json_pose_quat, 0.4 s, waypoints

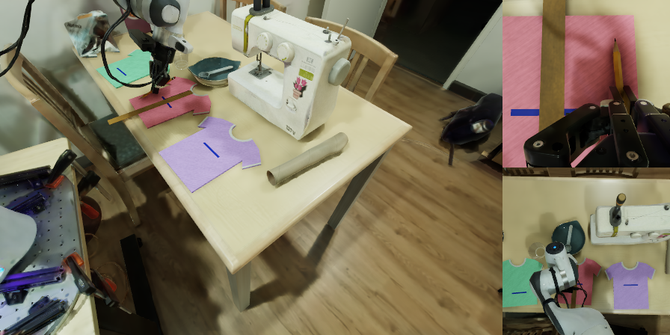R 445 432 23, -49 -4 -87, -9 100 0, 7. Camera 351 -428 552, 32 53 -78, 86 -50 1
{"arm": {"position": [0.445, 0.432, 0.023], "rotation": [0.252, 0.042, -0.967, 0.012], "gripper": 0.007}}

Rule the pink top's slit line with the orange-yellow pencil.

{"arm": {"position": [0.443, 0.432, 0.025], "rotation": [0.252, 0.045, -0.967, 0.013], "gripper": 0.002}}
